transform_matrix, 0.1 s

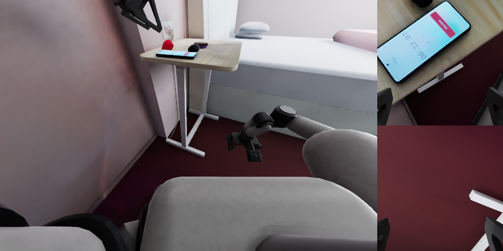R 343 -188 -342, -2 -2 -100, 1 100 -2, 89. L 503 173 96, 38 -53 -76, -82 -57 -1, 89. Base. Camera 63 61 114, 70 0 -72, 0 -100 0
right matrix: -1.000 0.009 -0.020 0.343 0.009 1.000 -0.016 -0.188 0.020 -0.016 -1.000 -0.342; gripper: 0.089
left matrix: 0.429 -0.821 0.376 0.503 -0.630 -0.571 -0.527 0.173 0.647 -0.011 -0.762 0.096; gripper: 0.089
base: 0.000 0.000 0.000

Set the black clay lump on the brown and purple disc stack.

right gripper: 0.090
left matrix: 0.428 -0.821 0.378 0.503 -0.630 -0.571 -0.526 0.173 0.647 -0.013 -0.762 0.096
base: 0.009 -0.001 -0.011
